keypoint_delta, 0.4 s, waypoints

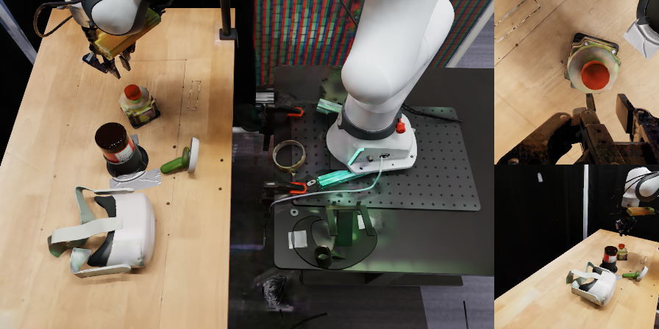R -302 689 605, -2 100 1, -65 0 -76, 27. Camera 860, 0 89 45, 100 0 0

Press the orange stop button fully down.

R504463498542499543469500453
